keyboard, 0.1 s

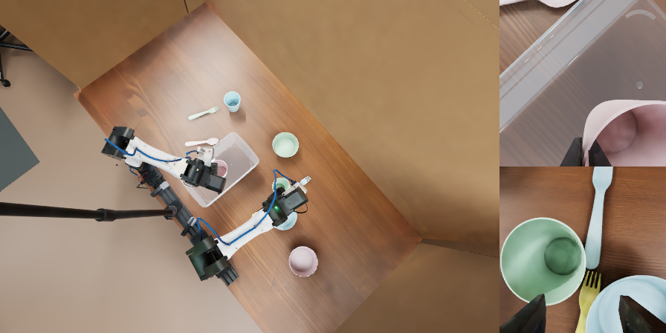R 138 1041 107, 24 91 35, 67 11 -74, 48. L -168 1059 231, 11 91 41, 99 -9 -5, 5. Camera 1168, 0 98 22, 100 0 0

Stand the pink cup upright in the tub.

R> x1 L> f4 x5
